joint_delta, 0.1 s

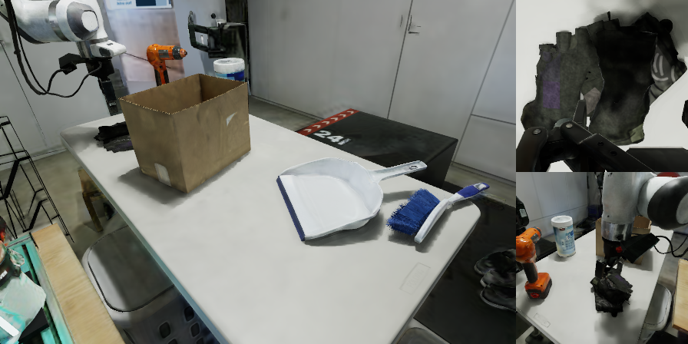R joints 42 13 3 -113 -2 126 58, 422 426 104, -1 1 -100, 21 98 0, 89. Camera 144 -595 438, 56 63 -54, 73 -68 -3

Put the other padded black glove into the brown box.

R502548496495487551514500
